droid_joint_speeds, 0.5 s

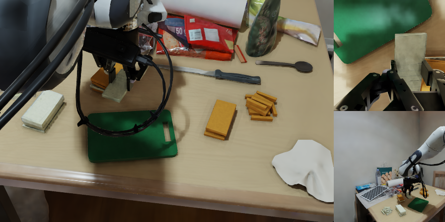R joints -4 43 -5 -90 4 131 8, 686 -98 68, -2 0 -100, 31 95 -1, 40. Camera 22 -199 743, 66 -1 -75, 7 -99 8

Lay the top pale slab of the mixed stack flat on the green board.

[-0.11, -0.12, 0.01, -0.45, 0.01, 0.33, -0.16, 0.67]
